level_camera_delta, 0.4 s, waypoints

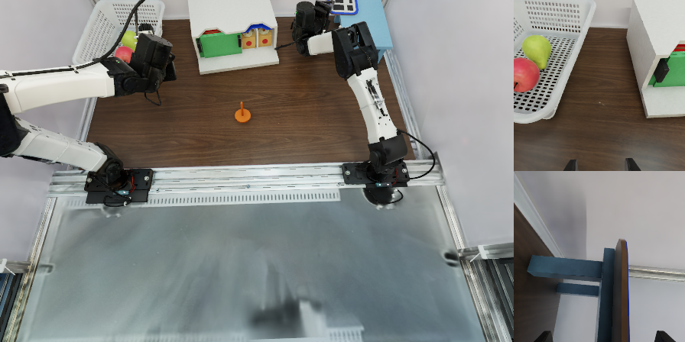R 278 657 940, 69 4 73, -4 -100 9, 67. L -296 575 600, -15 51 85, 99 2 16, 30. Camera 746, 0 92 39, 100 0 0

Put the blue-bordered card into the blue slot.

R504488502508502503501 L500500500500500500501
